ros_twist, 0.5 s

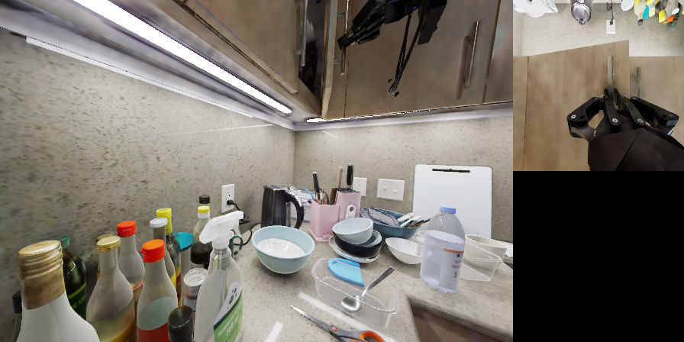R 602 -23 725, 83 40 -38, -44 90 -1, 13. Camera 266 428 392, 88 -46 -10, -46 -89 2

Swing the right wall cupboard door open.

twist: {linear: {x: -0.088, y: -0.184, z: 0.001}, angular: {x: 0.00, y: 0.00, z: 0.25}}
gripper: {position: 0.000}
